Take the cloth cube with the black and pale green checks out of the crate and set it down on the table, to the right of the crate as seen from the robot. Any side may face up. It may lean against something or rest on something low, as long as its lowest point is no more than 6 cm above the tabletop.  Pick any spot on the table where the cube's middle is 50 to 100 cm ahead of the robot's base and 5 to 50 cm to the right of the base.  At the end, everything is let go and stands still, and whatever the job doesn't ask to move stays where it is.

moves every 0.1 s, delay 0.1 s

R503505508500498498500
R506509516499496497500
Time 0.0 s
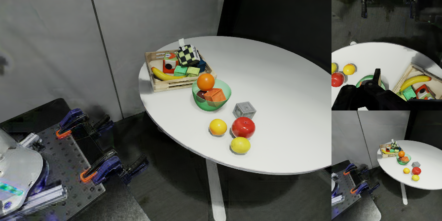C547 R476529356499600501434499575088e391443275

R511516528498494495500
R515522536497492493500
R518523539497491492500
R521524541497491492500
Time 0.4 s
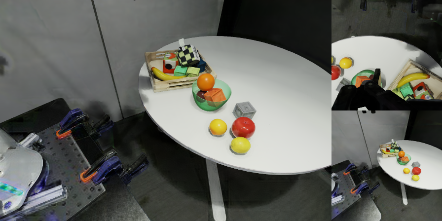C547 R478534364504600500429503571088e394442279

R522523542497491492500
R523522543497491491500
R520517535497493493500
R519517536497493493500
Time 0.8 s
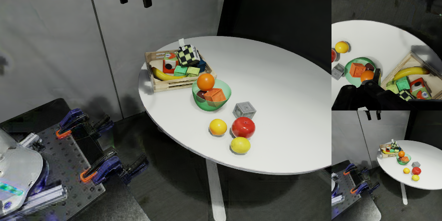C547 R483541375512599499423510563088e401440287

R520518537497493492500
R522520541497493491500
R518517535498495493500
R518519537498494493500
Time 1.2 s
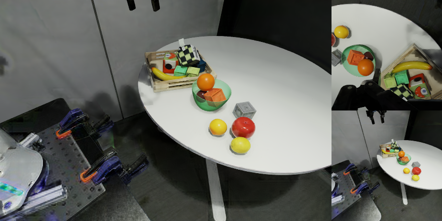C547 R487547385519598497419517556088e408440295

R520519538498494492500
R522521542498493491500
R518518536499494493500
R518520537499494493500
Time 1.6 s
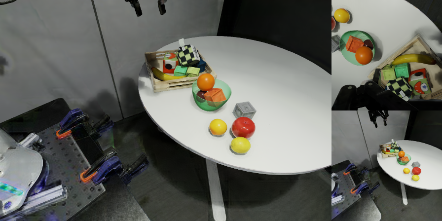C547 R491552394526597497416524550088e415441303

R520521538498493493500
R522523542498493492500
R518519536499494493500
R519521538499494493500
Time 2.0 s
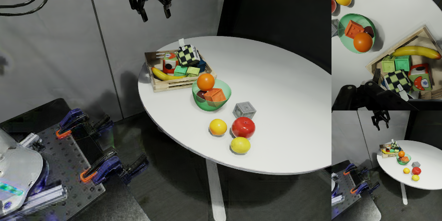C547 R496559404532595497415530542088e422444312

R520522539499494493500
R522524542499493492500
R519520536499494493500
R520523537499494493500
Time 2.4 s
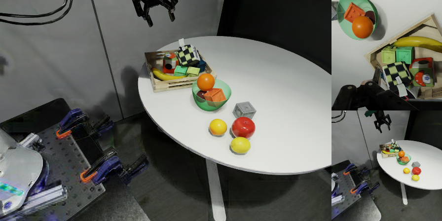C547 R500565413538592498414536535088e428448320

R522524537499493492500
R525526540499492491500
R522522534500494493500
R523525534500494493500
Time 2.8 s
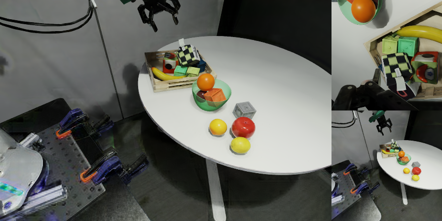C547 R504572422544590500414543527088e434454328

R524525533500494493500
R525524532500494492500
R523523529500494493500
R518517523500496494500
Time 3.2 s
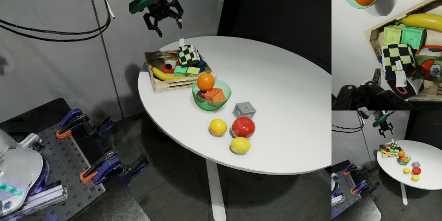C547 R509579429549587501415548521088e438460335

R516514518500496495500
R515511515501497495500
R514510513501497495500
R513509511501498496500
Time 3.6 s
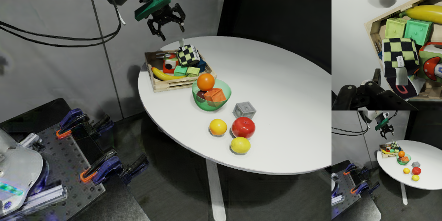C547 R512584433552586503415551517088e441465339

R511509510501498496500
R511508509501498496500
R510507509501498496500
R510507508501498497500
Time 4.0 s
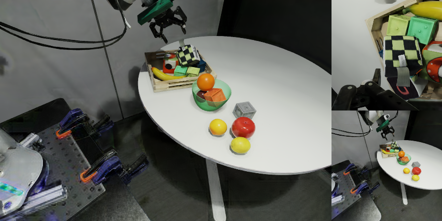C547 R514586434553585503416552515088e442467341

R509505508501499497500
R507503507502499497500
R506501506502500497500
R505500505
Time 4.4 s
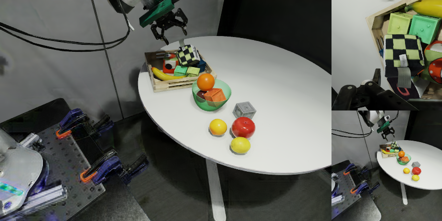C547 R516588435554584504416553514088e442468342

R504499504
R504499504
R503499503
R502500502
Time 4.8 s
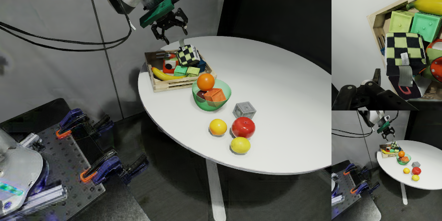C547 R516587436555583505417554514088e442469342

hold
hold
hold
hold
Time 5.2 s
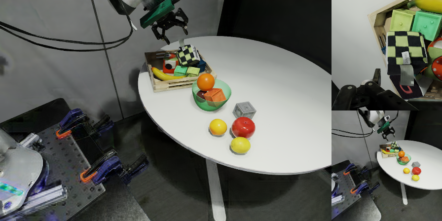C547 R517588436556583505418555515088e442469343

hold
R501502501
R503505502
R504506502
R505508503
R505509503499501499500
R505508503
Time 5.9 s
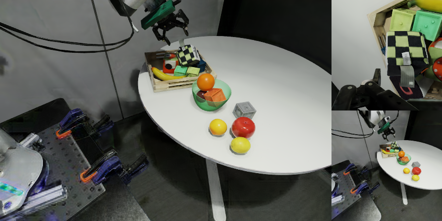C547 R518589436556583505418555515088e443470344

R505509503
R505508502
R506507502
R506507501499501499500
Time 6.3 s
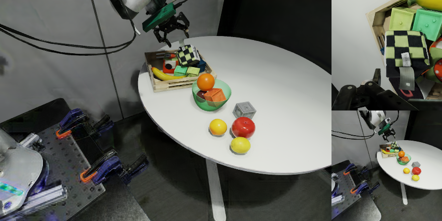C547 R519592437556582504418555515088e444473345

R506508501
R506507501499501498500
R506508501
R506508501
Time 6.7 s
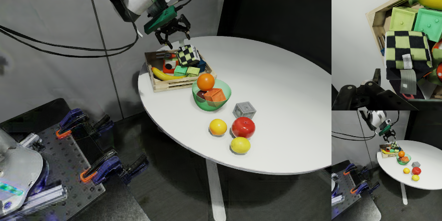C547 R520594438557582504419556515088e444475346

R506507500
R506507500
R507507500
R506507501
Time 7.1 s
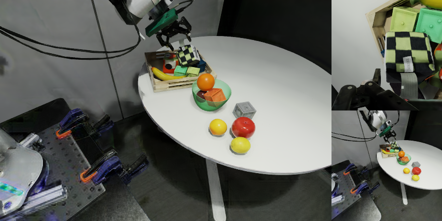C547 R522596437558582503419557515088e445476348

R506508501
R506508501
R506508501
R506508501
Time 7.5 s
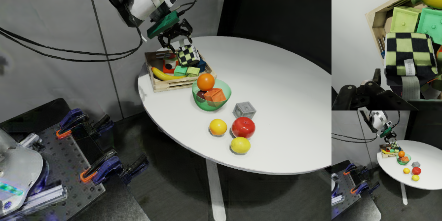C547 R523598438558581503419557515088e446478348

R507508501
R506508501
R507508501
R507509501
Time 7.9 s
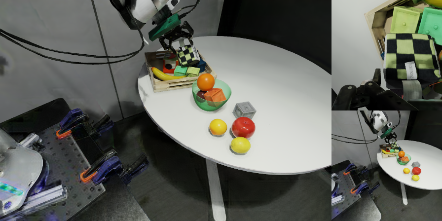C547 R525601438558581503419557515088e447480349

R506508501
R506509501
R505509501
R505509501
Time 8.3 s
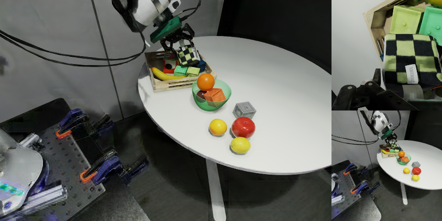C547 R526603438558581503419557515088e447482350

R504507500
R503504500
R502502500
hold
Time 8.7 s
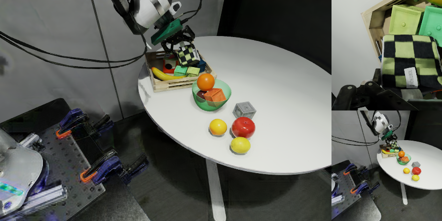C547 R527605438558581503419557515088e448483351

hold
hold
hold
hold
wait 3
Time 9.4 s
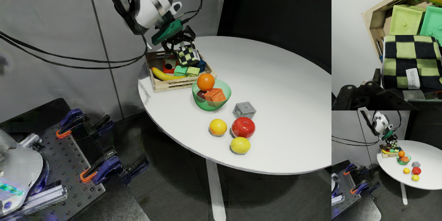C547 R527605438558581503419557515088e448484351

hold
hold
hold
hold
hold
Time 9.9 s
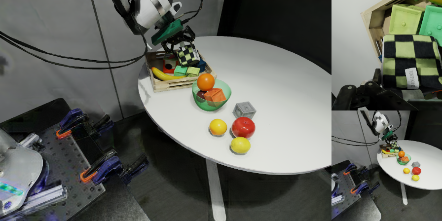C547 R527605438558582503419557515088e448484350

hold
R501500499500501500460
R500500500500501500460
R500500500499501500460
R500501498499501500460
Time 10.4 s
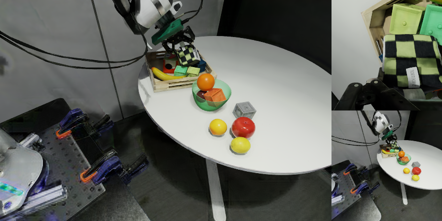C547 R527604439558581503419557516076e448484350

R500501498499501500460
R500501498499501500460
R500501498499501500460
R500501498
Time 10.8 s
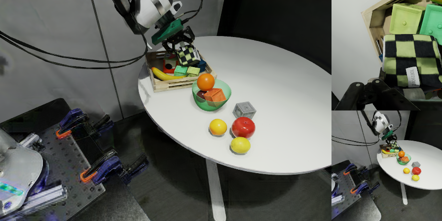C547 R527604439558581503419557516075e448484350

R500501498
R500501498
R500501498
R500494498
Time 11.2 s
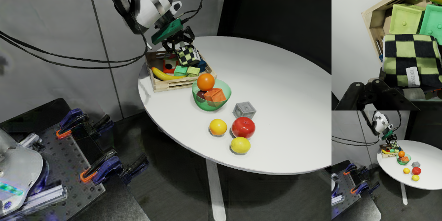C547 R527604438558581503419557516075e448483350

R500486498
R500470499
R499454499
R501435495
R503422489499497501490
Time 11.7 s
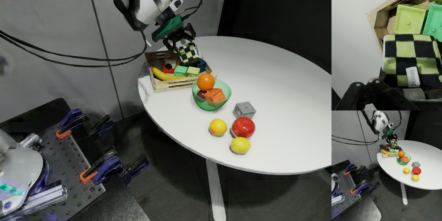C547 R529597439559581502420558518075e448480348

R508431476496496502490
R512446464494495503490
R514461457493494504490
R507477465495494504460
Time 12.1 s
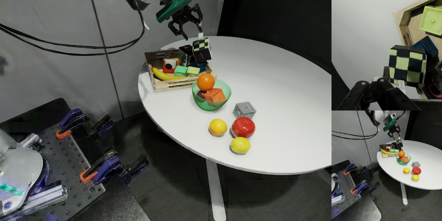C547 R535580434559581500420558515057e447473343

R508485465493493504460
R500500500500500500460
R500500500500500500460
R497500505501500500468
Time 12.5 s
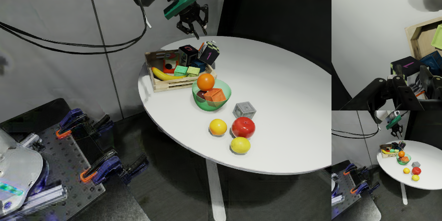C547 R539579428558582498419558512021e448470339

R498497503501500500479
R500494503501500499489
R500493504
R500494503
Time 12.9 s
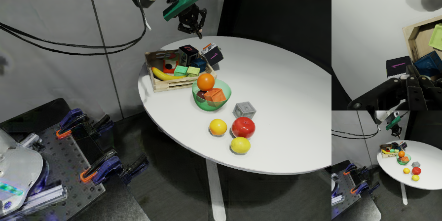C547 R539580428558582498419558511000e448470340

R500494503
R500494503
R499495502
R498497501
